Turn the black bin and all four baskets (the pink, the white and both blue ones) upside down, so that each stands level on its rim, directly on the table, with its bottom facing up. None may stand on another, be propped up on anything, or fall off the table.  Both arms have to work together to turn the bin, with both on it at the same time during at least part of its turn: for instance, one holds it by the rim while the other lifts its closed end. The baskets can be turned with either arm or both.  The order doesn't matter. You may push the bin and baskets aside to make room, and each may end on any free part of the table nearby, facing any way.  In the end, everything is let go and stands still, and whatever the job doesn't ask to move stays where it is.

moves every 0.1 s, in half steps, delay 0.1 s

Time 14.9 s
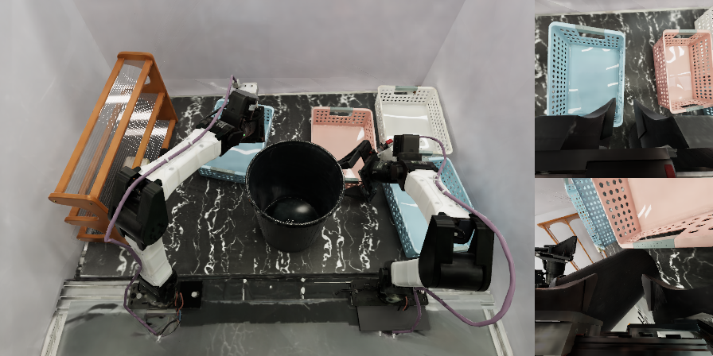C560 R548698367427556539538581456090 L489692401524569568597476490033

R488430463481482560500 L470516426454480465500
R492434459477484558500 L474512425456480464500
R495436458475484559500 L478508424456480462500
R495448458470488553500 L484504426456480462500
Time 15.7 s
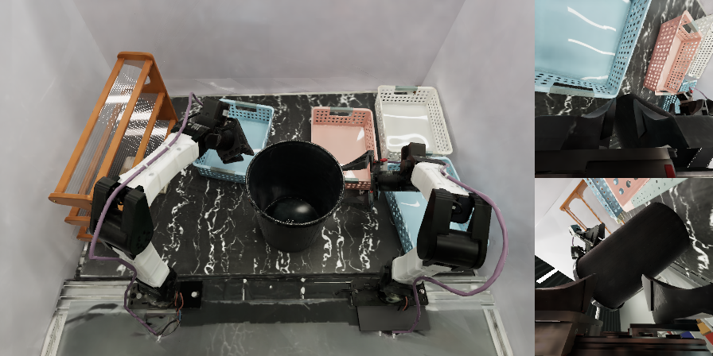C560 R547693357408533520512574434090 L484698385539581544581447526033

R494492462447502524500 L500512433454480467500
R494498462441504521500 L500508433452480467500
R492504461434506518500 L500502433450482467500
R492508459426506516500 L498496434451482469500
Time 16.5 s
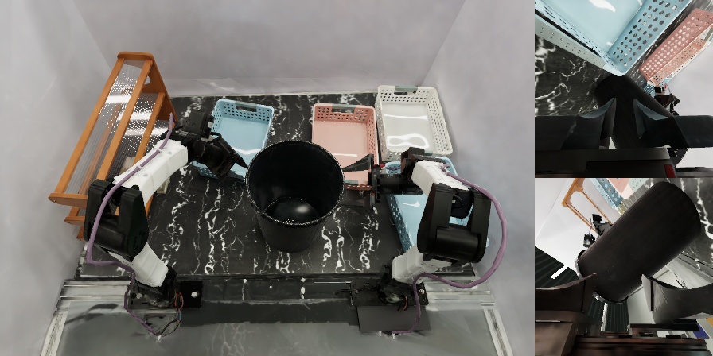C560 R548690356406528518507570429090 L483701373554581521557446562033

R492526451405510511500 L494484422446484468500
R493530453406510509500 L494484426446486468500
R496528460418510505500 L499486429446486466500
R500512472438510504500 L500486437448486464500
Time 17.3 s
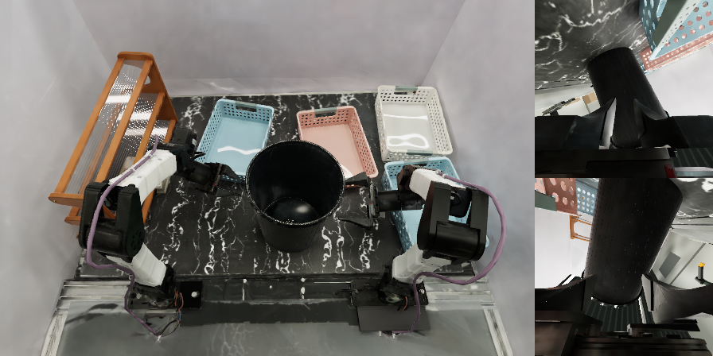C560 R547696347406532511497524403090 L480701360577564499529467590033

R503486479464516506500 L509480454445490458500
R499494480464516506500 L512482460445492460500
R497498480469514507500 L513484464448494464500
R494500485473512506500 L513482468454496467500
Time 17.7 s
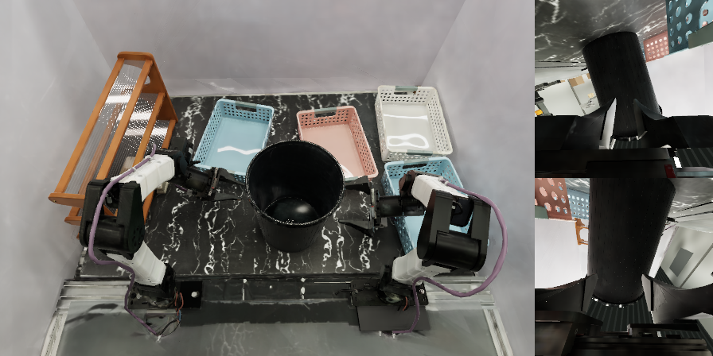C560 R546696344406533512492511401090 L482700357586551492521480596033

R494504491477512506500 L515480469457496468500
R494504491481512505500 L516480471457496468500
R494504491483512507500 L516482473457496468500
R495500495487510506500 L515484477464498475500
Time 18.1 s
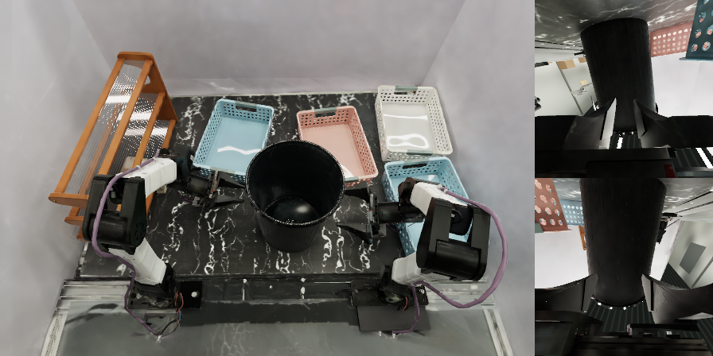C560 R546698342407534513487504401090 L483700355590541488517491598033

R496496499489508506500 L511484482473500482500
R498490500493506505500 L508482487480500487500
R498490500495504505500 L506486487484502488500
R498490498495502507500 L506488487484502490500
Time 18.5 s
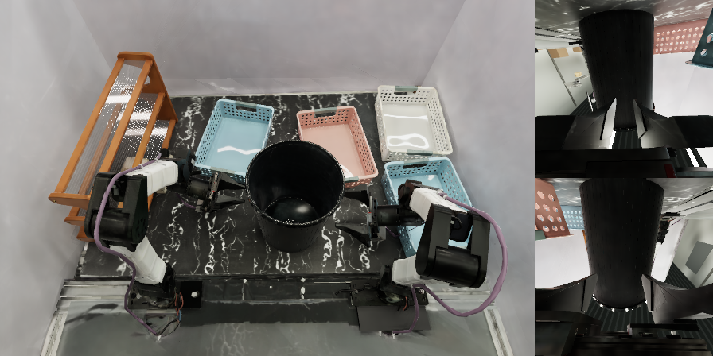C560 R546699342407534515485502401090 L483699354592536487515496599033

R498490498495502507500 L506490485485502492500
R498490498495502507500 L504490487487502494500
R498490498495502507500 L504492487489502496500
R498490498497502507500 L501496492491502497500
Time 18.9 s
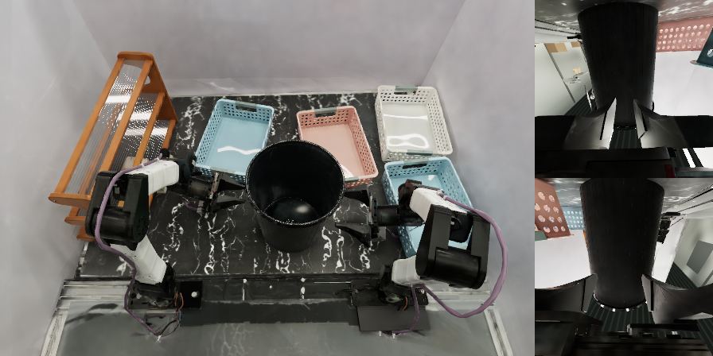C560 R546699342407534515484500401090 L484698353594532485516500599033

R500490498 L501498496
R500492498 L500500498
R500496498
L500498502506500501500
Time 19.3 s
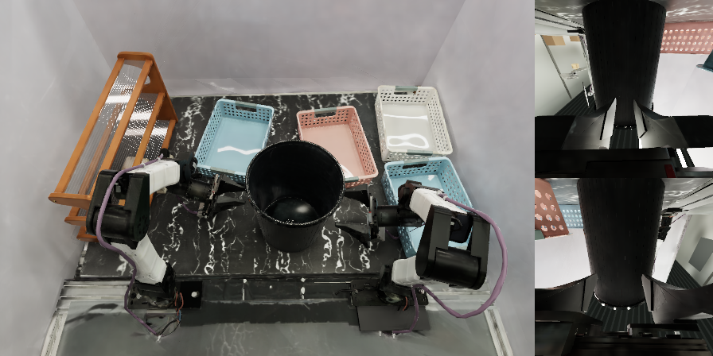C560 R545698342406532515483499401090 L484698352594531483516505599033

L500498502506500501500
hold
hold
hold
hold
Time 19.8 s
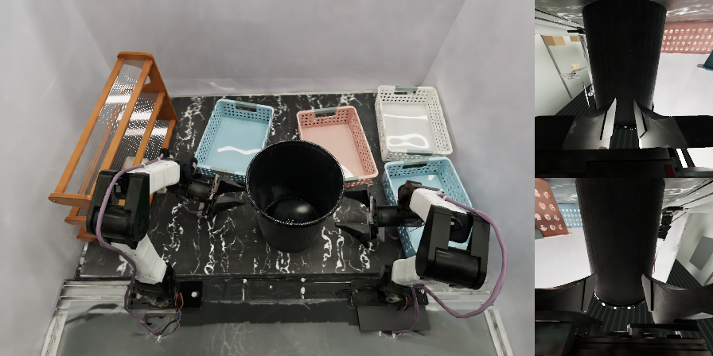C560 R545698342406531515483498401090 L484698353594531484516504599033

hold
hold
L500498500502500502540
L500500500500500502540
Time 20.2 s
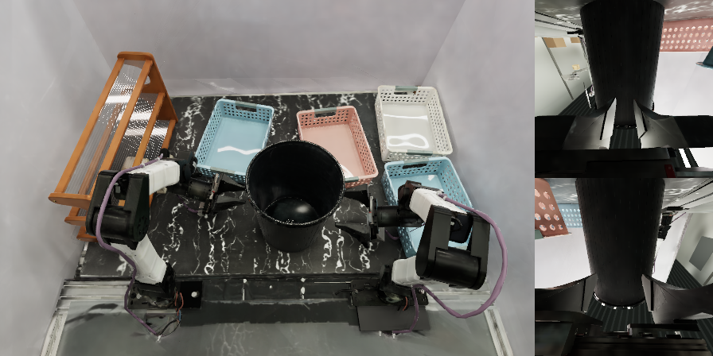C560 R545698342406531515483499401090 L484697353594531484516501599058

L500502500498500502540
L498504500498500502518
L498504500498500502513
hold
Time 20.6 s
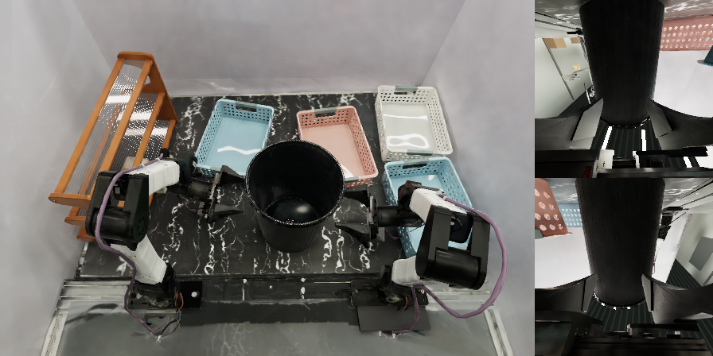C560 R545698342406531515483499401090 L484697353594531484516501599089

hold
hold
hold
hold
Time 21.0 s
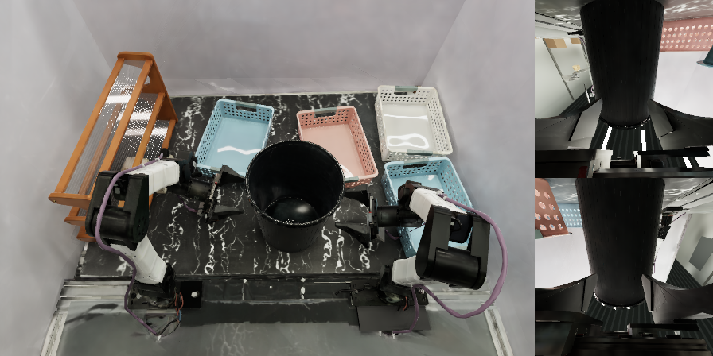C560 R545698342406531515483499401090 L484698353593532484516502599089

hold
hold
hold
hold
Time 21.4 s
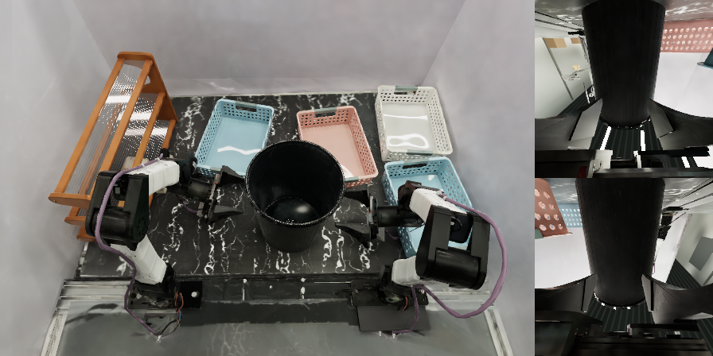C560 R545698342406532515483499401090 L484698352593532483517502599089

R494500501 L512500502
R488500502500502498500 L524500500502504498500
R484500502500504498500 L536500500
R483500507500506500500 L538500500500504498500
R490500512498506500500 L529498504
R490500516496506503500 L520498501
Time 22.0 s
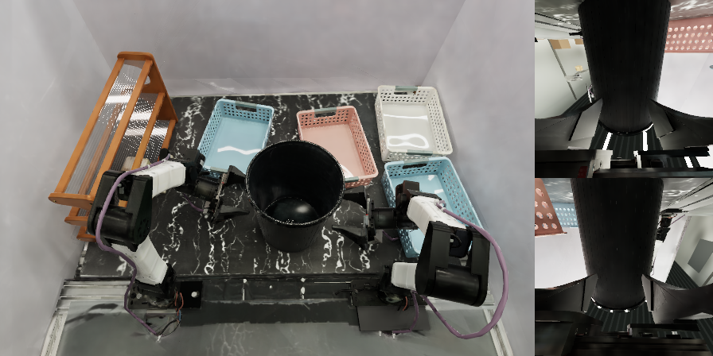C560 R543698340407533516483501401090 L490698352593532480520501598089

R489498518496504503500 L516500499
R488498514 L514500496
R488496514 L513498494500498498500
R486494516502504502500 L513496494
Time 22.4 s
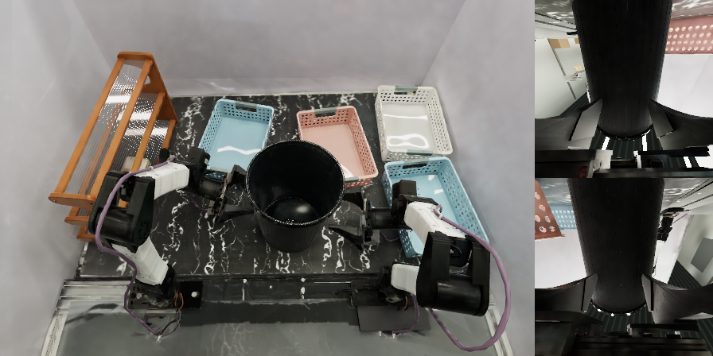C560 R541698341407533517482498402090 L492698352593532481520503598089

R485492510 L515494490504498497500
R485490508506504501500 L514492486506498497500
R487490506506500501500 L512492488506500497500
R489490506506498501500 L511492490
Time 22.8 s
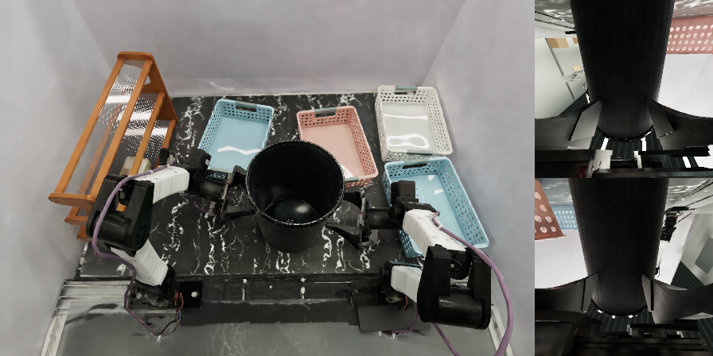C560 R540698342408533520478498402090 L492698352593532482518502598090

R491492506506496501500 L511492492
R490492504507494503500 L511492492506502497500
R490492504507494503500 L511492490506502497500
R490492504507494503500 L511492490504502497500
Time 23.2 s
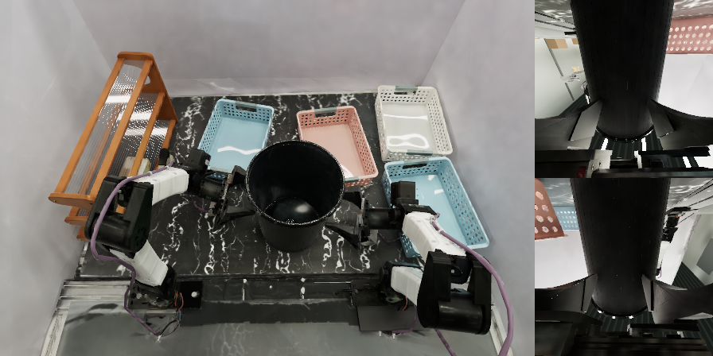C560 R540698342408533521478498403091 L492698352593533483517502598090

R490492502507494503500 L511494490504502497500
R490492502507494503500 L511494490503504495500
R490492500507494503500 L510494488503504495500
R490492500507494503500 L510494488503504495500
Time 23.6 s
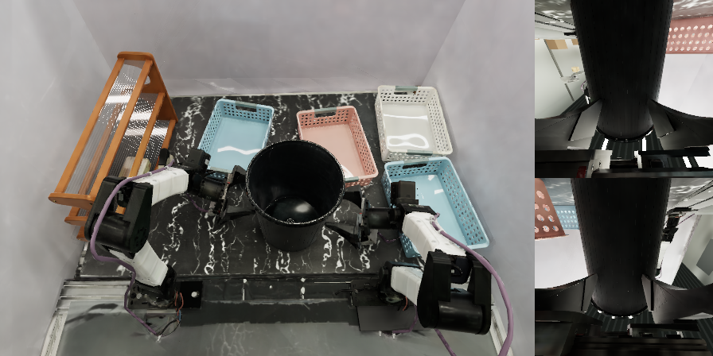C560 R540698342408533521478499403091 L492698352593533483517502598090

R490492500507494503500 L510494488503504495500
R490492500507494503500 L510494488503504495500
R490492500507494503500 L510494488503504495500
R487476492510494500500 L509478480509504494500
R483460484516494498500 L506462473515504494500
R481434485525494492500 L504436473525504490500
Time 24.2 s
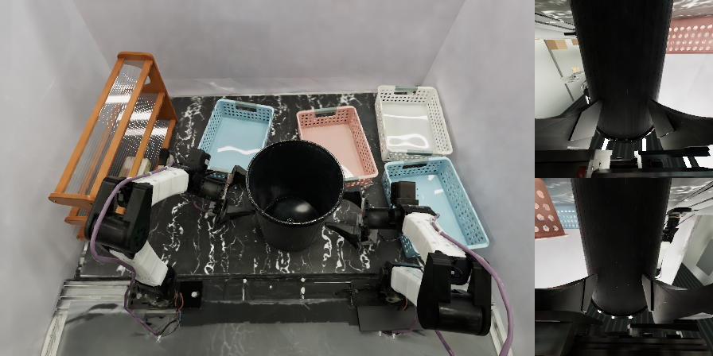C560 R540697342409534522477501403091 L492697352593534484517500599090

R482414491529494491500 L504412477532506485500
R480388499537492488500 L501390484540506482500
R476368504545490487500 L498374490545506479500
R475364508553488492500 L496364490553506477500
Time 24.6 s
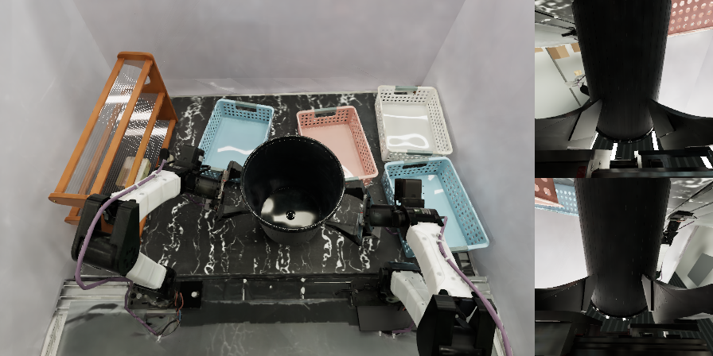C560 R538682341412537528478521405091 L490684351594533492515481597090

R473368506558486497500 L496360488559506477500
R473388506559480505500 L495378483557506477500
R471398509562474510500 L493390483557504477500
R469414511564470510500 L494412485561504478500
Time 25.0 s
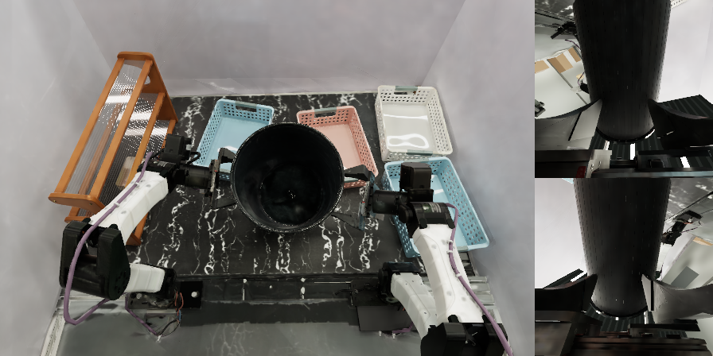C560 R536671343411532533482541411091 L488670350596529501511460591090

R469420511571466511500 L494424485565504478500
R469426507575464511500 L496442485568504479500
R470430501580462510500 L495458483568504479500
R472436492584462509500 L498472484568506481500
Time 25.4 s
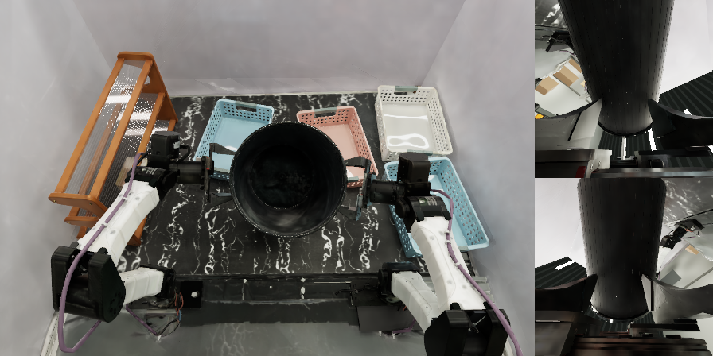C560 R534667347408525532489560421091 L486664350597522511505437577090

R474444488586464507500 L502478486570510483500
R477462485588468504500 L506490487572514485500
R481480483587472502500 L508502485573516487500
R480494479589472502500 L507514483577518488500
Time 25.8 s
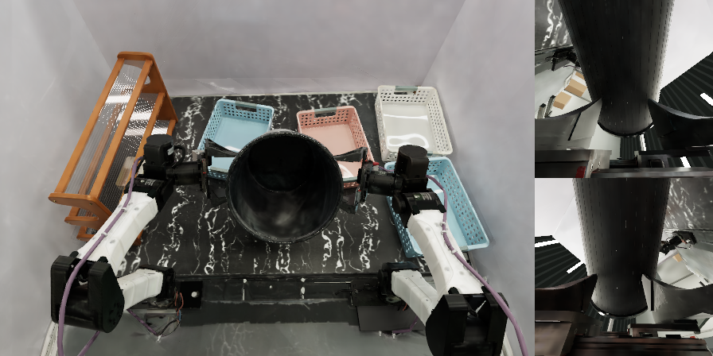C560 R533666349407517531493577436091 L485664351597516516503421562090

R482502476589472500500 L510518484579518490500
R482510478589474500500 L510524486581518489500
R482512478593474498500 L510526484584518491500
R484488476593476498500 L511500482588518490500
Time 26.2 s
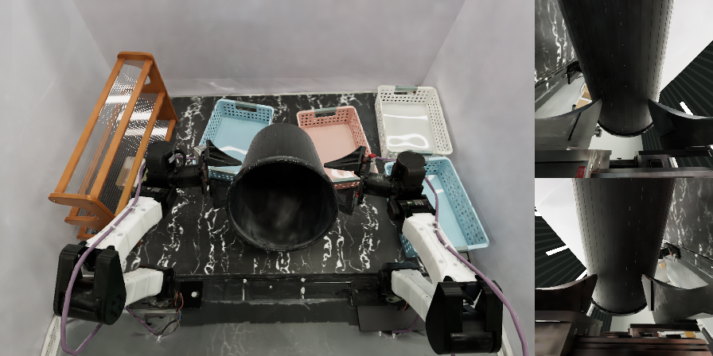C560 R533672349405510530496591459091 L485671351598509515502409540090

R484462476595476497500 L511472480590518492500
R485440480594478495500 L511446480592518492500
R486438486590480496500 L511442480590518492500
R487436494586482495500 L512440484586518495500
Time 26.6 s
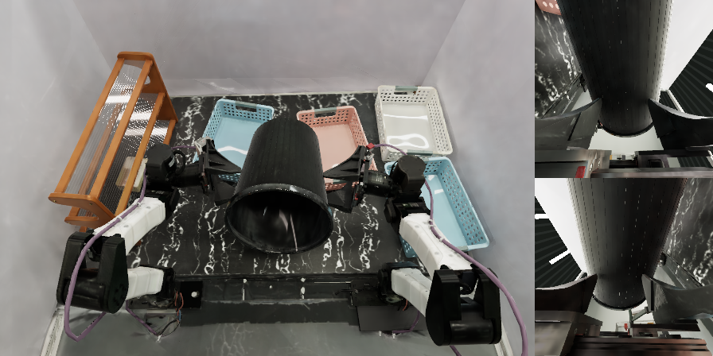C560 R532670345403503522500599489091 L485670350599503512502401512091

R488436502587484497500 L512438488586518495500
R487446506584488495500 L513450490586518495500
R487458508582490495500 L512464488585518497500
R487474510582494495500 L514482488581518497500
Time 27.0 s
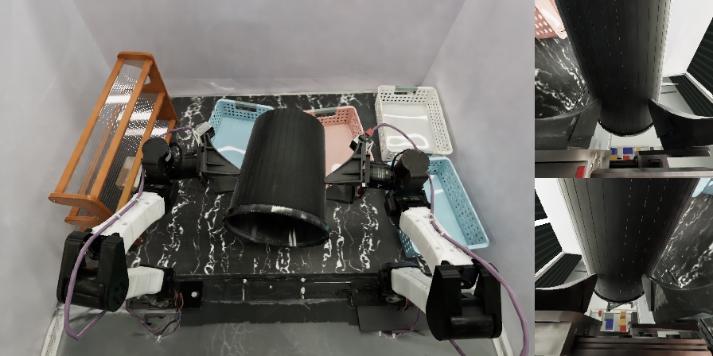C560 R531666343401500511503597523091 L485665350600500505501403477091

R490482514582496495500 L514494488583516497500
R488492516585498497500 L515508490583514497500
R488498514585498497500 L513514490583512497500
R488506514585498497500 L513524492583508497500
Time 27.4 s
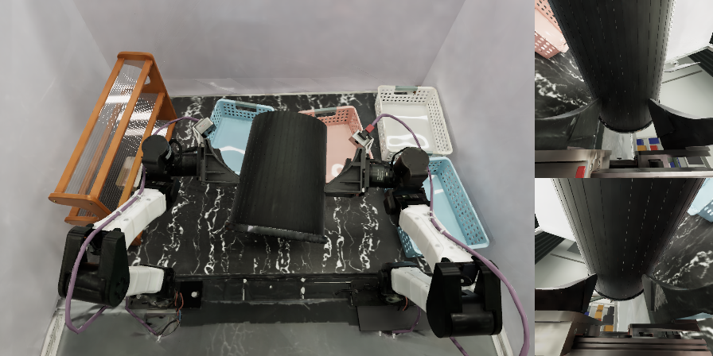C560 R531668343400500508504589546091 L485666348600500498499412453090

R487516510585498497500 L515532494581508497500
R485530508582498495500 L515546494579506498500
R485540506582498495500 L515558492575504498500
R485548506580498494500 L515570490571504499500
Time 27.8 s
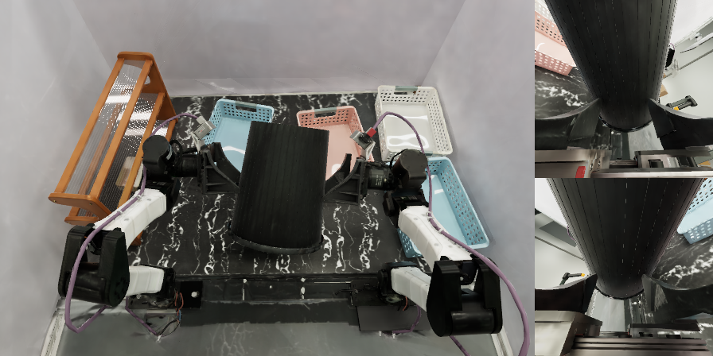C560 R531675343400501506505568574091 L485672348600501495497436424090

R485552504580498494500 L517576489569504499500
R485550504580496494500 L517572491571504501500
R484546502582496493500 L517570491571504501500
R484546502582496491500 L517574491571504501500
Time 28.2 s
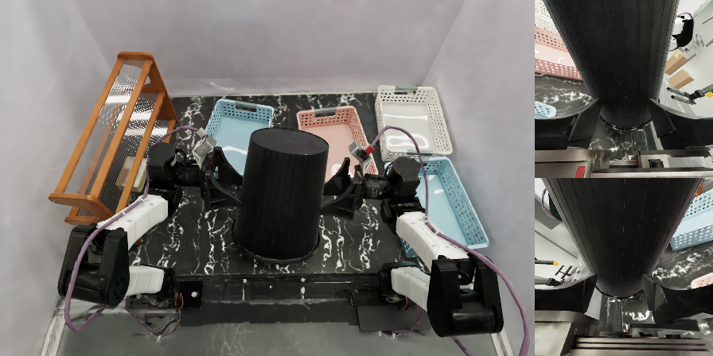C560 R531684343400503507508548588091 L485681347600503494496457410090

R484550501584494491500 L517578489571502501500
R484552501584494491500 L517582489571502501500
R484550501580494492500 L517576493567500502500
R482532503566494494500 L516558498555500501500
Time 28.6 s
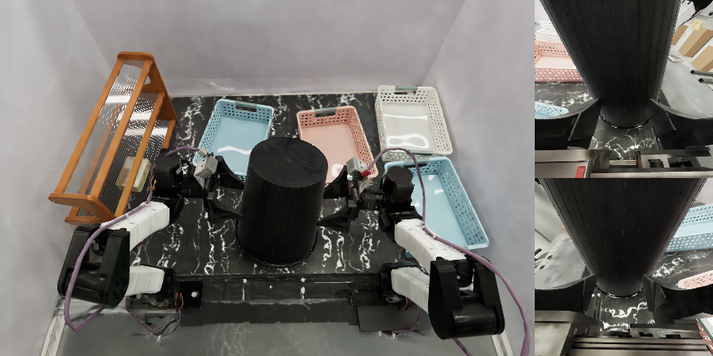C560 R531695342401506508510521597091 L485692345600505493494483402090

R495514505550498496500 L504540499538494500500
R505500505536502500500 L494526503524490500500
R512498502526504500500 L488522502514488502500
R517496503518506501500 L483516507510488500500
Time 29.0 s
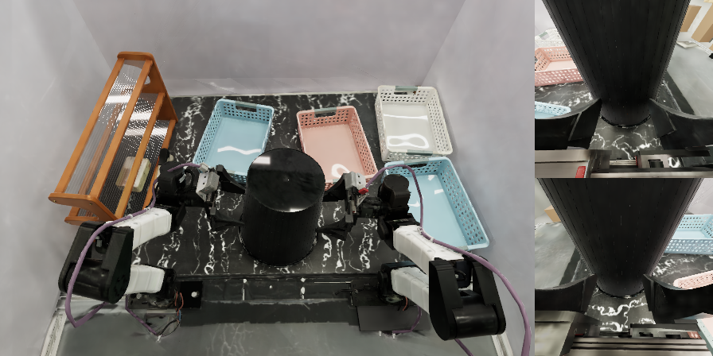C560 R532699340401507509509505599091 L485697345600506495496495400090

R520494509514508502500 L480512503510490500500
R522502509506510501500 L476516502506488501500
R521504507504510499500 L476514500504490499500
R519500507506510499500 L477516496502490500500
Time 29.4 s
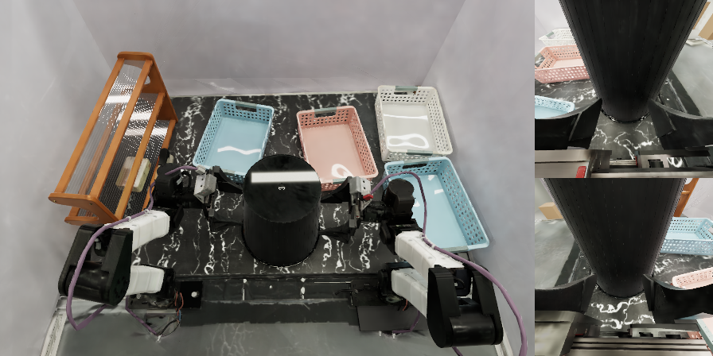C560 R534699340401506513513503599091 L482698346600507500500497400090

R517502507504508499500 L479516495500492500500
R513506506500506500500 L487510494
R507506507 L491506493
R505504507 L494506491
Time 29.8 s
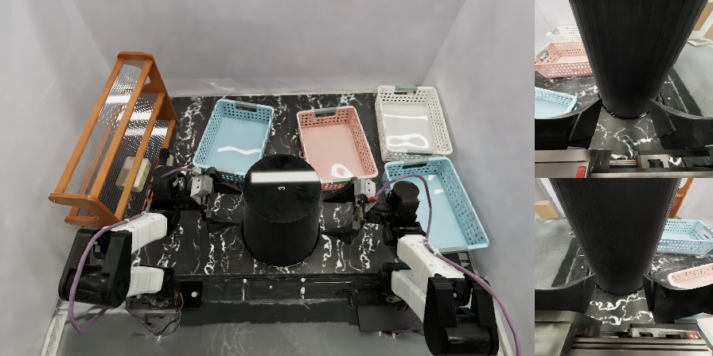C560 R536699340401506514514501599091 L481699346600507502503496400090

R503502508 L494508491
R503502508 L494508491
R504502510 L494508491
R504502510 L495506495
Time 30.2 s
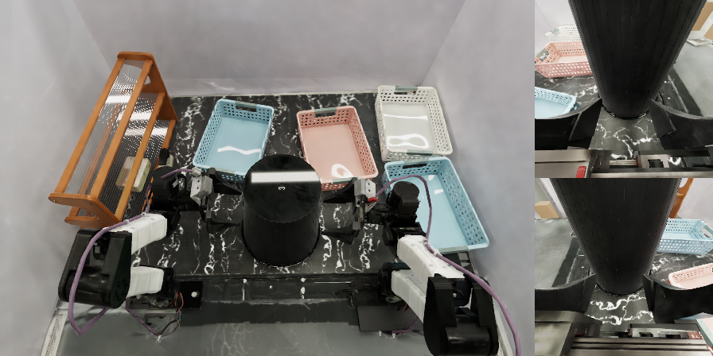C560 R536699340401506514515502599091 L480700345600507503503495400090

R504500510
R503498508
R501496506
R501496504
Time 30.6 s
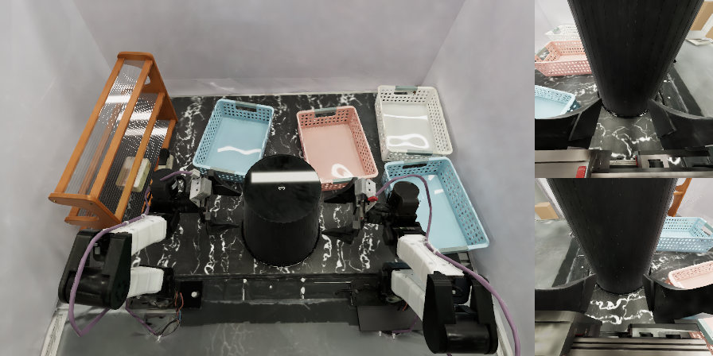C560 R536699340401506515515503599091 L480700345600507503504497400090

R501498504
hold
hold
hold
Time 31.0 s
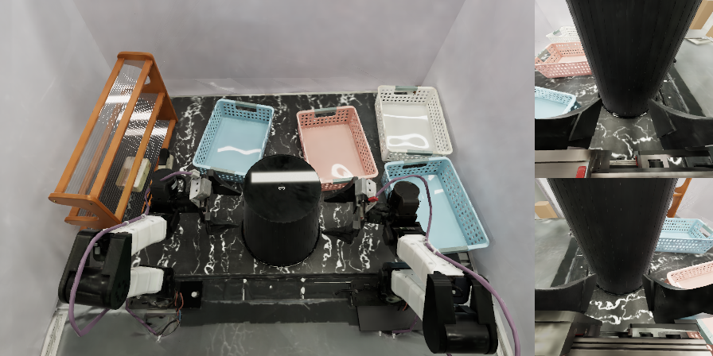C560 R536699341401506515515501599091 L480700345600506503503498400090

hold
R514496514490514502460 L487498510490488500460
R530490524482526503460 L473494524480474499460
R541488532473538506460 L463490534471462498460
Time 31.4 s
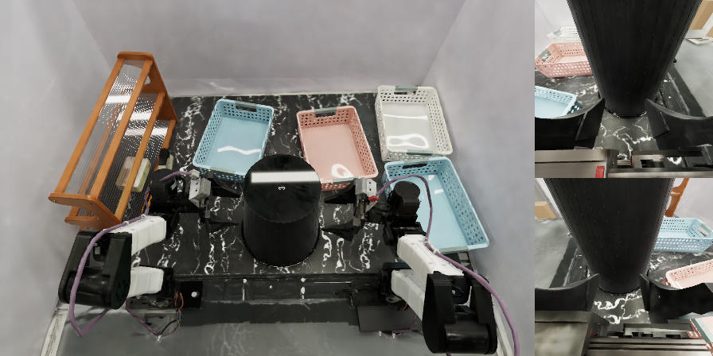C560 R538699343402506521521504598053 L479700346600506506506495400052

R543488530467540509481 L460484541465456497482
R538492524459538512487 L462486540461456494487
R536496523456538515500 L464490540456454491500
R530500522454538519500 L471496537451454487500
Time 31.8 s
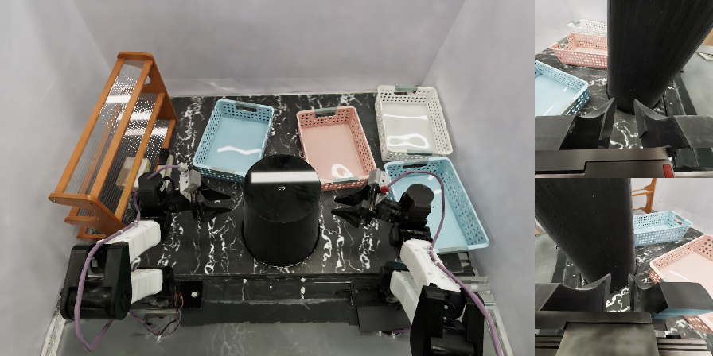C560 R545695348409505542542516589035 L472698351596507526527479406034

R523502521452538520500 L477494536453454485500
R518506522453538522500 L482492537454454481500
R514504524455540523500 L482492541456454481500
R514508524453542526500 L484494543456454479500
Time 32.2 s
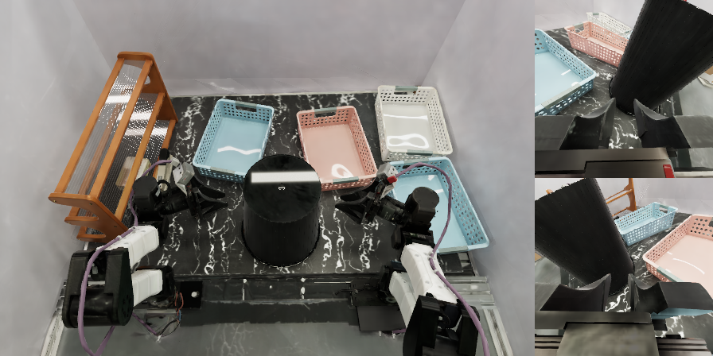C560 R548695351418506556555535576035 L470698354591508542541458419034

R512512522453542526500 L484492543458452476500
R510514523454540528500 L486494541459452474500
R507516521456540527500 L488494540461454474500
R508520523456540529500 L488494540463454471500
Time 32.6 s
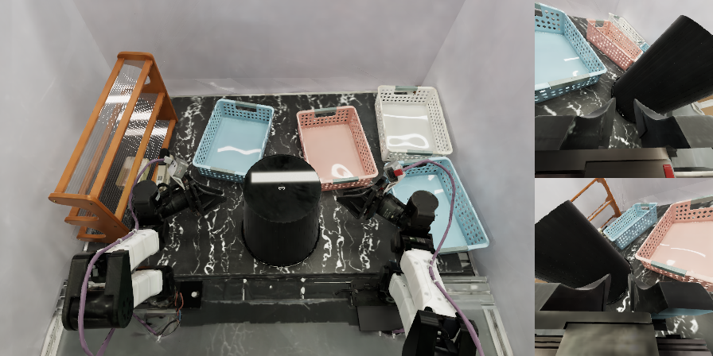C560 R550695354427509568562552559035 L468699358582510556550441436034

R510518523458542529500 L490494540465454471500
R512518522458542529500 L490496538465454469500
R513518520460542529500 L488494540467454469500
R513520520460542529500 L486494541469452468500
